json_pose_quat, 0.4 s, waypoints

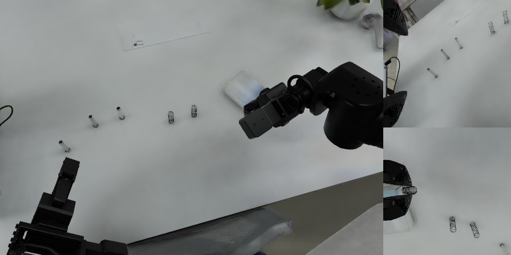R 499 -171 87, 30 22 -93, 89 30 35, 14. L 419 275 209, 73 0 -69, -54 61 -58, 92. Camera 163 79 888, 40 -11 -91, -27 -96 0
{"right": {"position": [0.499, -0.171, 0.087], "rotation": [0.059, 0.564, 0.804, 0.178], "gripper": 0.014}, "left": {"position": [0.419, 0.275, 0.209], "rotation": [0.353, -0.405, 0.825, -0.176], "gripper": 0.092}}

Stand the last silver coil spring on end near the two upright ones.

{"right": {"position": [0.517, -0.082, 0.072], "rotation": [-0.103, 0.704, 0.654, 0.256], "gripper": 0.000}, "left": {"rotation": [0.354, -0.405, 0.824, -0.176]}}
